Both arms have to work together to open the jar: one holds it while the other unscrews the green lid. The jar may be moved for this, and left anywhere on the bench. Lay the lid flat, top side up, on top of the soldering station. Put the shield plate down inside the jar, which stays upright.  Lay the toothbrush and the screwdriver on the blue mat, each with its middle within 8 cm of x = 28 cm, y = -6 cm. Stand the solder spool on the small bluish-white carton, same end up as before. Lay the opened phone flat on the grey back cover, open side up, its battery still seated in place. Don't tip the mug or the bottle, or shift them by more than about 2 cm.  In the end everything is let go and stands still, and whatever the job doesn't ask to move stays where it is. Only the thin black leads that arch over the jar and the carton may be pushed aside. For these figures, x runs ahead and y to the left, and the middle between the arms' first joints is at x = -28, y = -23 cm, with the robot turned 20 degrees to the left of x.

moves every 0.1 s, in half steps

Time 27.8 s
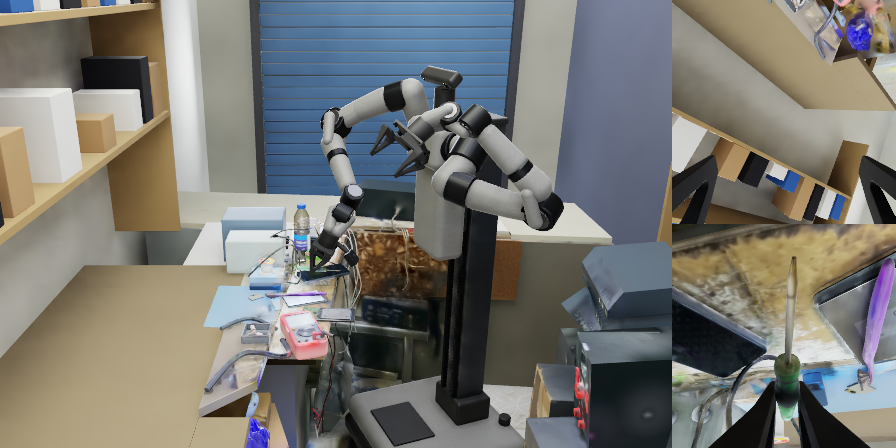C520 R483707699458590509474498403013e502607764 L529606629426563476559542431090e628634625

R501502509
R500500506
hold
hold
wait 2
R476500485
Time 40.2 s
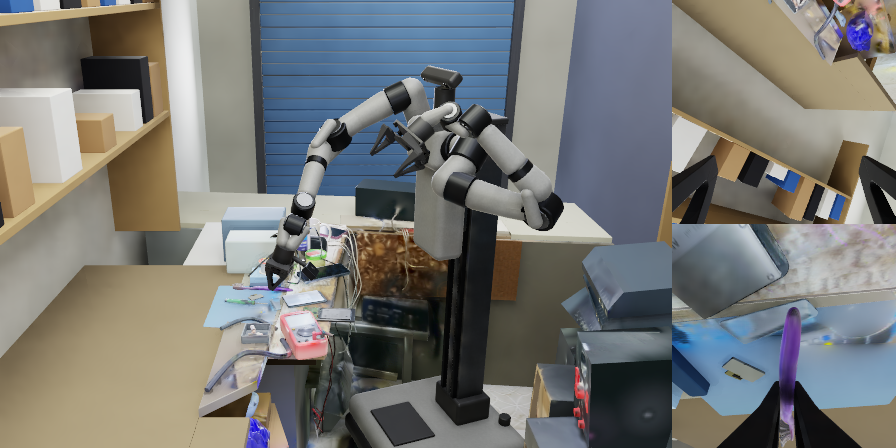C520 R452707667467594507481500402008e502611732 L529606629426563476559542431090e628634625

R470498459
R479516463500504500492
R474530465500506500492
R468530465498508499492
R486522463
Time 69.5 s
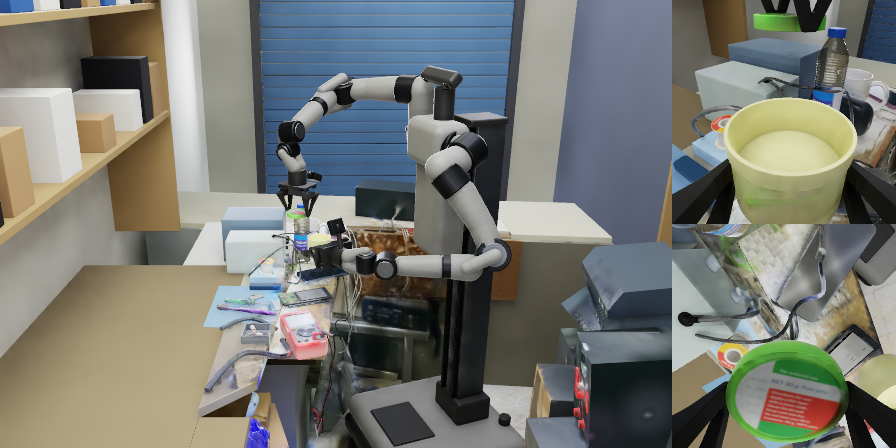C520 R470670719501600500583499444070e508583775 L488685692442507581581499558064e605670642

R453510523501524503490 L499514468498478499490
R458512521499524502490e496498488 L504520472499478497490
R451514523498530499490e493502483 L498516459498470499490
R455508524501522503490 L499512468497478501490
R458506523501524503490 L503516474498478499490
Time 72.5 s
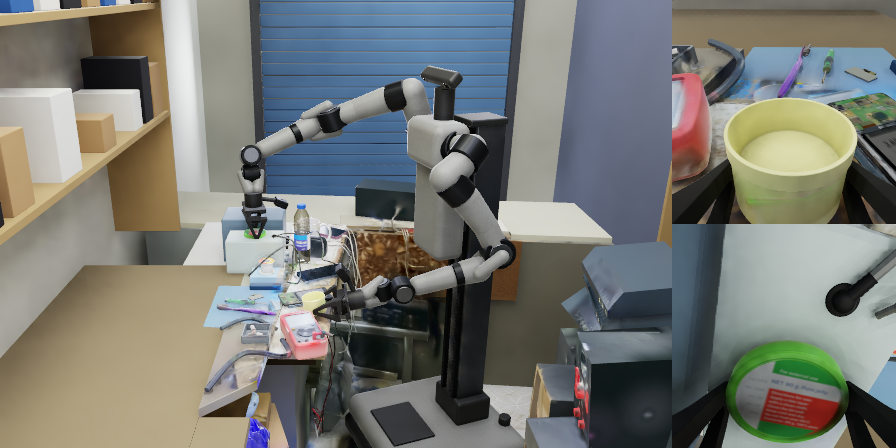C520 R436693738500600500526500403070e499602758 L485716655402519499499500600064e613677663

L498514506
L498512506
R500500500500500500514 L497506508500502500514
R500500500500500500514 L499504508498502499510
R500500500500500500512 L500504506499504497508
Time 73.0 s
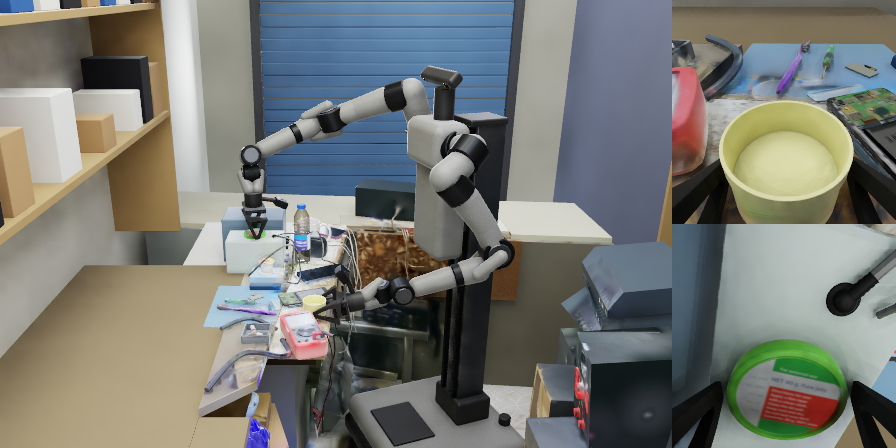C520 R436693738500600500526500403082e499602758 L484717655402519499499500600073e612677664

L501504504
L501504503
L501504503
hold
hold
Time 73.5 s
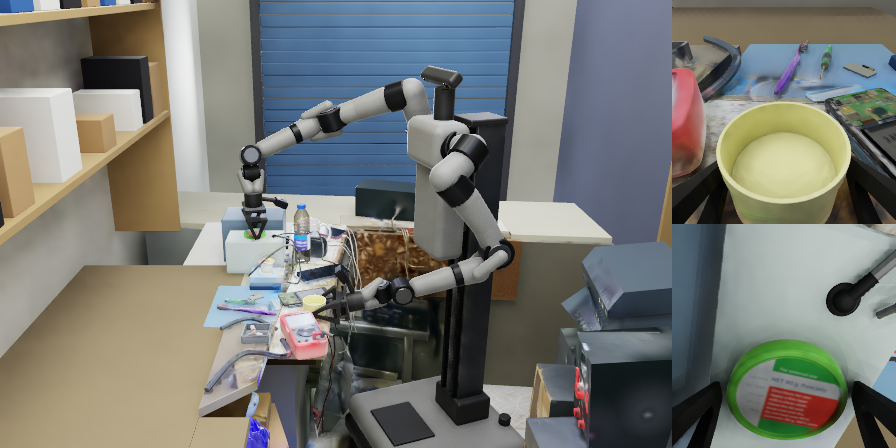C520 R436693738500600500526500403083e499602758 L484717656402519500500500600073e613677663

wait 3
R500470500 L517492500
R500440500 L533482501
R499428478499496504495 L551474499
R500432464497490508495 L563478491
R506450455497488508500 L562478488
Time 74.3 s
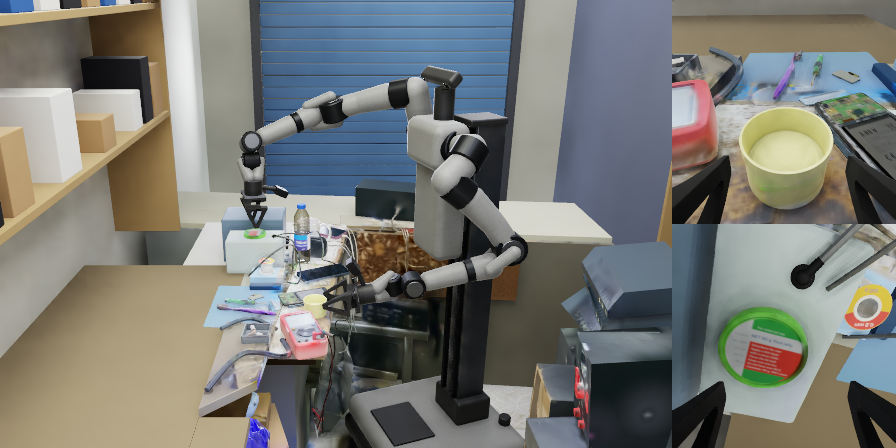C520 R436681732498600498530498405078e500595760 L493710656402518502502501600073e622673661

R505474444497488509490 L553474483501496498506
R505492440498488512490 L549470475501498498506e545464457
R508502431496486511494 L547464470e543458445
R508502454498490506500 L532478482
R504500453497488508491 L528480476501500498505
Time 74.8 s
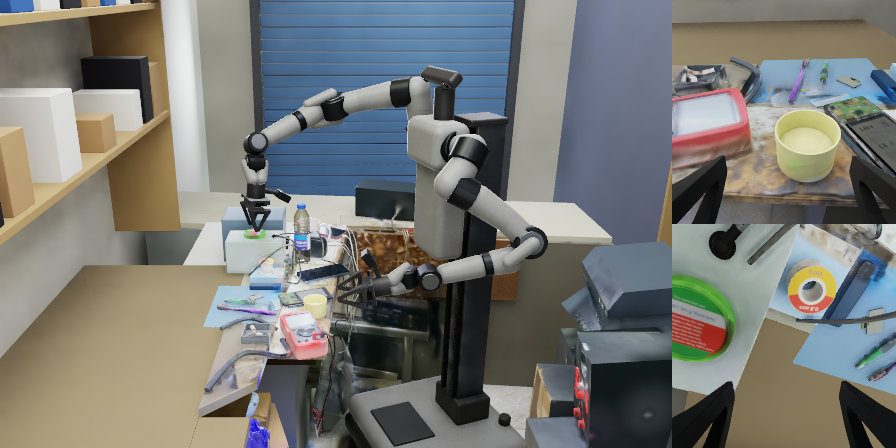C520 R437680718491599493540498408065e501593759 L502702650402518501502501600079e631665653

R505502440498486510491 L530478464501502496505
R510504425498482512495 L533470450499506497500e528450440
R509504446499488508500 L523482477501506498500e514458443
R507508451499490508492 L519488471499508496505
R505512444498488510492 L520486456501510496505
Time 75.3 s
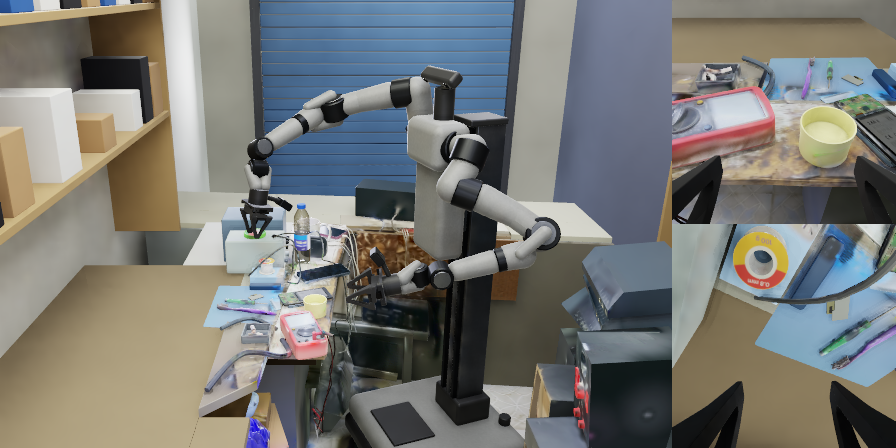C520 R438681703483598489549498413052e500594756 L508697641402521506506500600085e636658645

R507516432498484510495 L520482439498512495500
R513514447498488506500 L516494468499508496500e518514545
R511532459497492501500 L520500463502504494500e512540590
R504548465499496502500 L522494451502506494500
R509566458499496502500 L522478427499506496500
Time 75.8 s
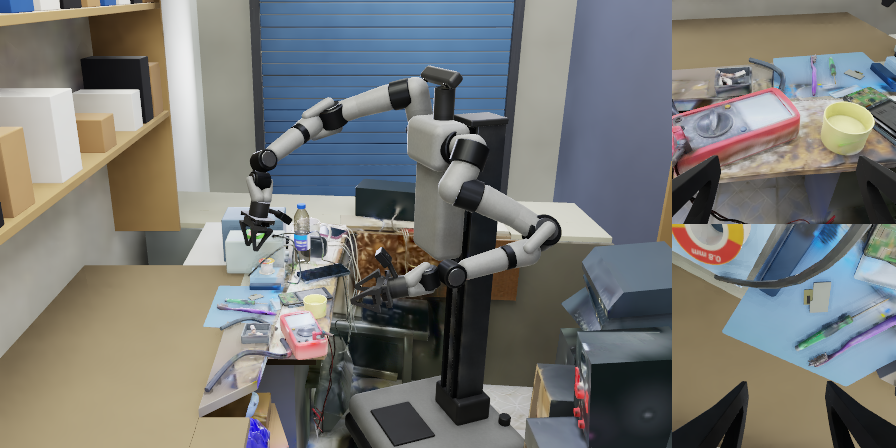C520 R439688691479597486555500417049e499599750 L512693629404524516516501599086e639660654

R515546465 L514490456501506496500
R510540474 L506502483
R499538485 L502504501e498512518
R500544487 L502504501e496514522
R511542483
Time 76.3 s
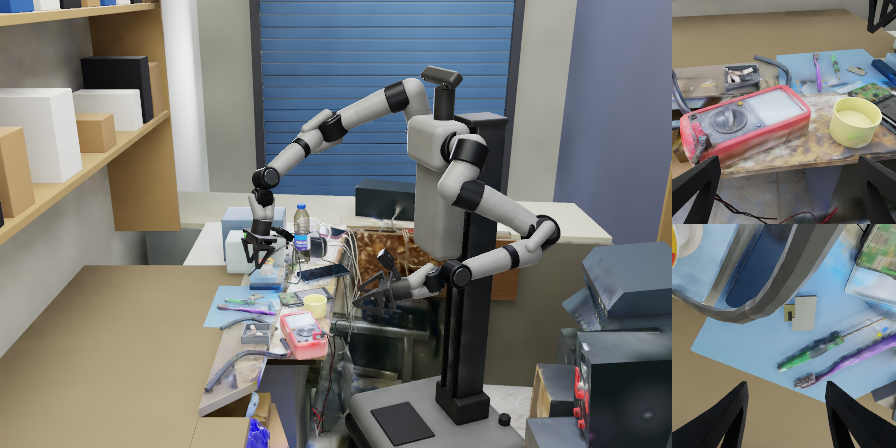C520 R440699686479597486557500418049e498606744 L513692625405525518518500598086e638661654

R506530483
R502522488
R501516492
R504516495 Le495512519
R501514496e499514502 Le494514521
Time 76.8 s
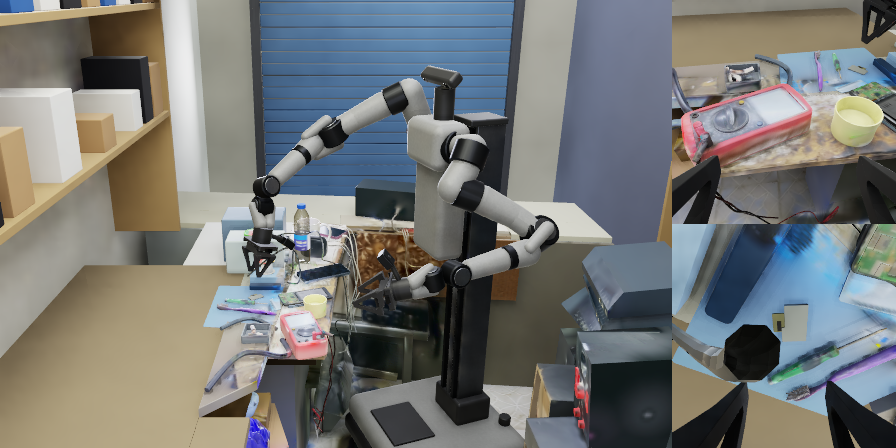C520 R441704684479597485557500418049e499610741 L513693625405526517518500598086e638662656

R500516500
R503518503
R508518503
R506510502
R504504501 Le498506512
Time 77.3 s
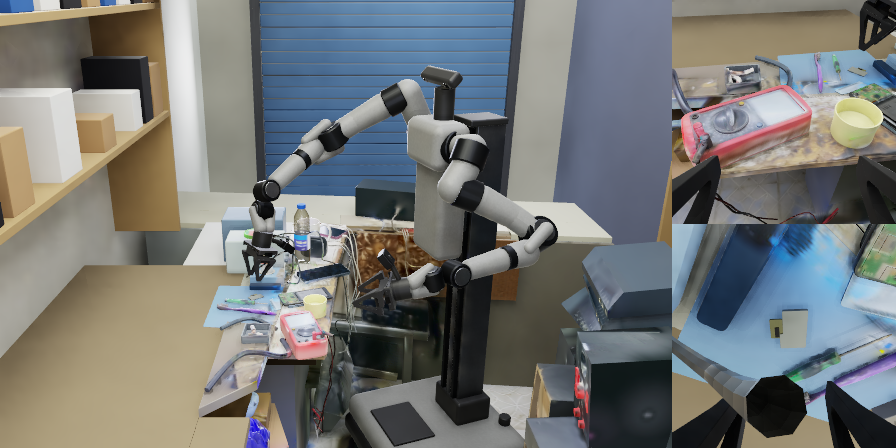C520 R441706683479597485556499417049e499613741 L513692625405525517518500598086e638662657

R503502503 Le498506512
R503502503
hold
hold
hold
R499530497
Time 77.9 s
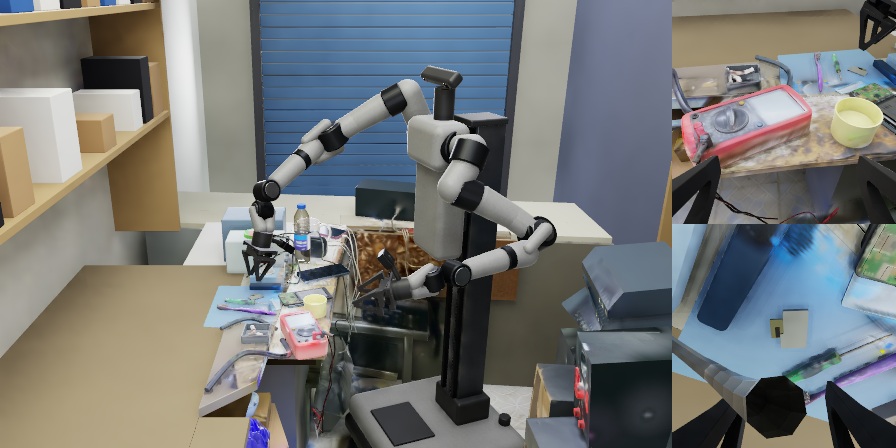C520 R440707684479597485556500417049e499613740 L513692625405525517518500598086e637663658

R496560494500502500500
R505564491
R512554485
R504544489
R502536494
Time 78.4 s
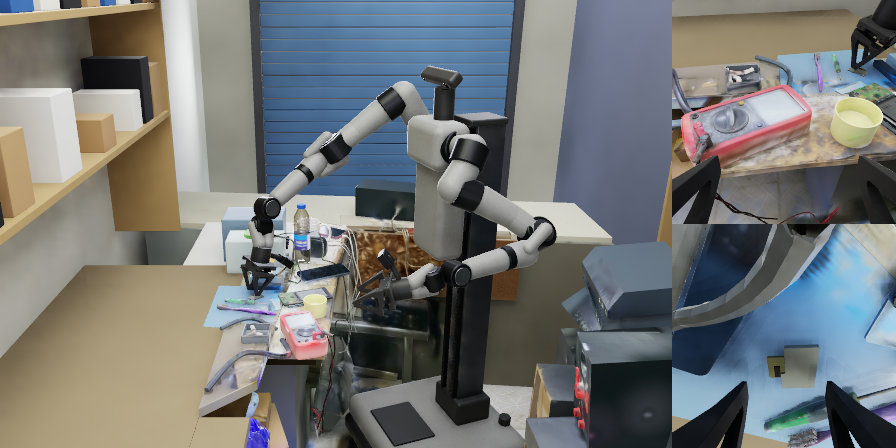C520 R439719683479597486556500417049e501620731 L513692625405525517518500598086e637663658

R508530496
R504514495
R501504498
R502504501500502500464
R500502500500502500464
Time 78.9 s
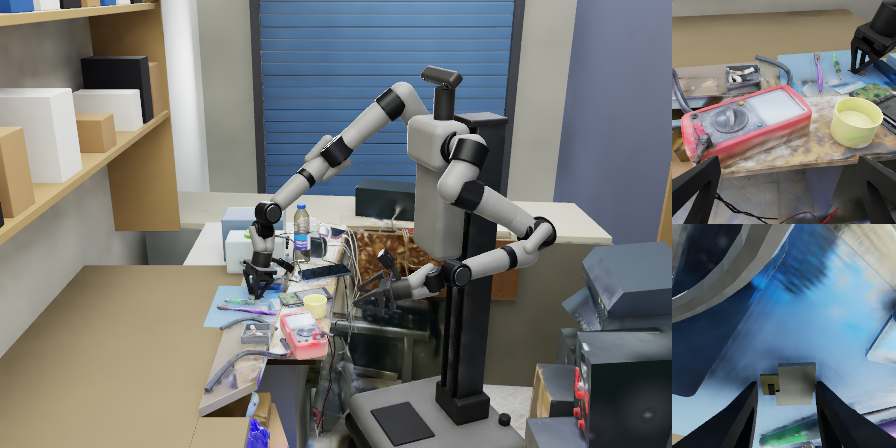C520 R440721682479597485556499417034e502622729 L513692625405525517518500598086e637663658

R503502499500500500477
R502502501502500501483
R499502502502500501483
R499502502500502500483
R501478503
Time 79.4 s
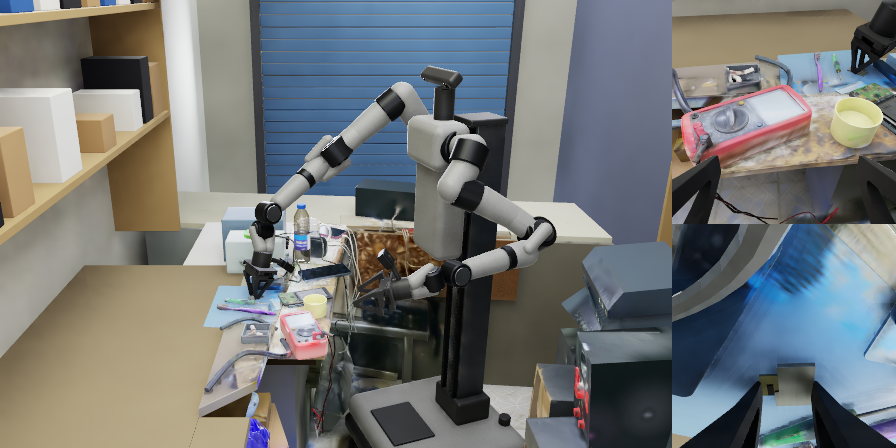C520 R441721682479597486556499417031e501621730 L513692625405525517518500598086e637663658

R502452501
R490412505
R478382509
R483418511
R488466509
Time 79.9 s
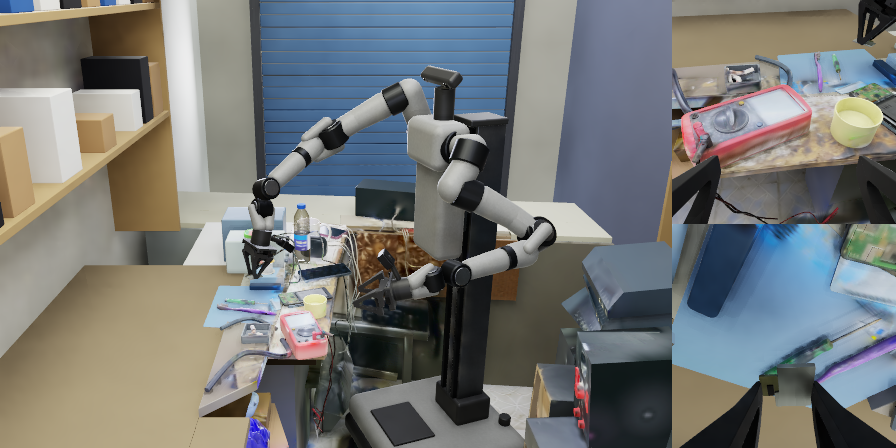C520 R440704681478596484555499417031e499611739 L513692625405525517518500598086e637663658

R499500508
R502500505
R501498504
R498496506
hold
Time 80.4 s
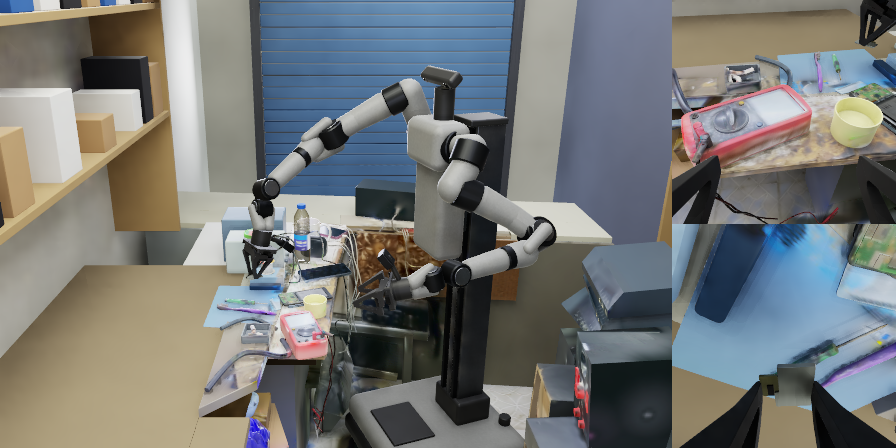C520 R440705682479597485555500416031e499611739 L513692625405525517518500598086e637663658

hold
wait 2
R525490484501500498490
R550484469503502497490
R559480462501502496490
R552478461501502498490
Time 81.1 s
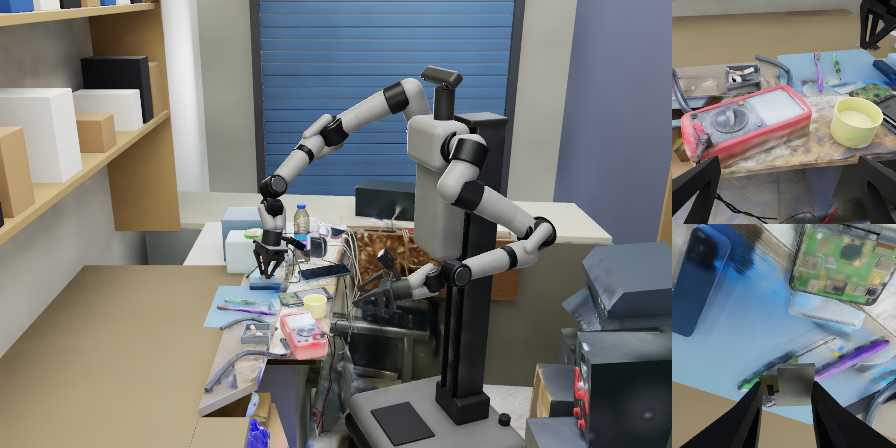C520 R451702676482598488555499416031e499609741 L513692625405525517518500598086e637663658

R550480467503504497490
R550482467503504497490
R554480462501504498490
R556480463501504498490
R553480466501504496490
